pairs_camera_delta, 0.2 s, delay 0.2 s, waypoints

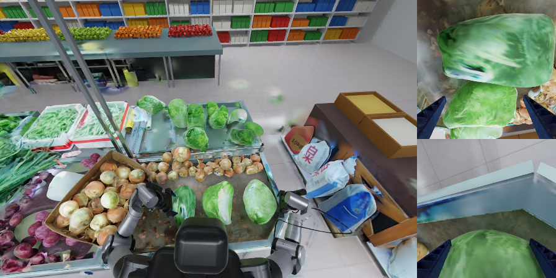R 478 451 1211, 4 39 92, -19 91 -38, 103. L -207 412 1100, 34 48 81, -21 -80 56, 103. Camera 1292, 0 -69 -72

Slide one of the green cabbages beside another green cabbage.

R: position x=-10 y=+17 z=+18 rotation rx=-0.1 ry=-0.4 rz=-0.5 | L: position x=+0 y=+1 z=+0 rotation rx=+0.0 ry=-0.1 rz=+0.0
